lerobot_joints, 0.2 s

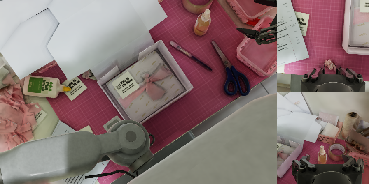R joints 82 -73 -87 116 3 -29 -80, 289 -448 201, 72 32 -61, 41 -91 0, 89. L joints -1 -73 87 -113 -148 -23 -73, 171 -25 13, 0 0 -100, 11 -99 0, 27. Camera 120 -8 1068, 17 -11 -98, -55 -84 0
{"right_j1.pos": 82.1, "right_j2.pos": -72.6, "right_j3.pos": -86.6, "right_j4.pos": 116.0, "right_j5.pos": 3.1, "right_j6.pos": -28.7, "right_j7.pos": -79.8, "right_grip.pos": 100, "left_j1.pos": -1.3, "left_j2.pos": -73.4, "left_j3.pos": 86.7, "left_j4.pos": -112.6, "left_j5.pos": -147.6, "left_j6.pos": -22.6, "left_j7.pos": -72.8, "left_grip.pos": 31}

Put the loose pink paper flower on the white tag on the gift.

{"right_j1.pos": 82.1, "right_j2.pos": -72.6, "right_j3.pos": -86.6, "right_j4.pos": 116.0, "right_j5.pos": 3.1, "right_j6.pos": -28.7, "right_j7.pos": -79.8, "right_grip.pos": 100, "left_j1.pos": -2.2, "left_j2.pos": -73.3, "left_j3.pos": 86.3, "left_j4.pos": -113.8, "left_j5.pos": -148.3, "left_j6.pos": -23.0, "left_j7.pos": -73.4, "left_grip.pos": 23}
